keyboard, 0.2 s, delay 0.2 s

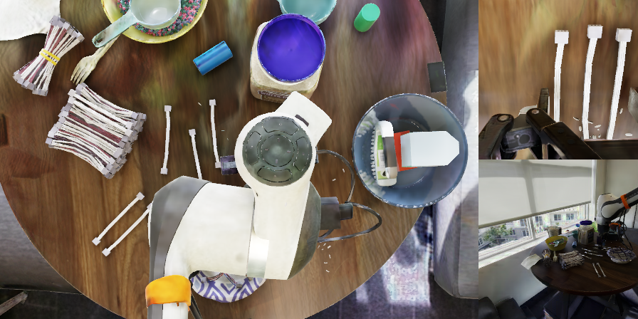R 22 838 36, 0 100 1, -99 0 -12, 70. Camera 852, -3 100 5, 100 3 0

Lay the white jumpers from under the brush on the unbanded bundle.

> f4 w1 e1 x1
